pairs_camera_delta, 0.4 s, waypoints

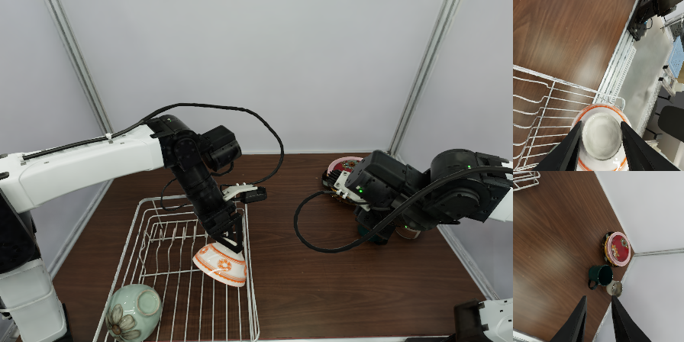R 234 71 557, 2 8 100, 55 -84 6, 31. L -48 142 530, 44 85 28, 40 10 -91, 48. Camera 657, -1 -77 -63

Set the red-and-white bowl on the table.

R: position x=-31 y=-16 z=-35 rotation rx=+16.1 ry=-3.1 rz=-0.5 grip=+2 | L: position x=+57 y=-41 z=+12 rotation rx=-12.7 ry=+1.5 rz=-14.1 grip=-43
